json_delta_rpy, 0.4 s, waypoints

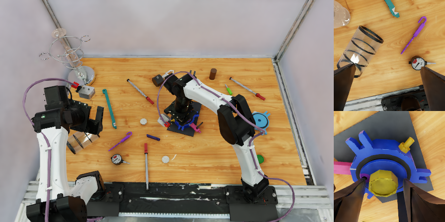R 343 -44 54, -9 9 -99, 66 75 0, 56. L 218 325 204, 55 -15 -82, -26 -97 1, 93. Camera -163 7 962, 50 3 -86, 2 -100 -2

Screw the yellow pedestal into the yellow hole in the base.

{"right": {"position": {"x": -1.0, "y": -0.1, "z": 2.0}, "rotation": {"roll": 0.1, "pitch": 0.2, "yaw": -0.5}}, "left": {"position": {"x": -0.1, "y": -0.1, "z": -0.1}, "rotation": {"roll": 0.1, "pitch": 0.1, "yaw": 0.1}}}
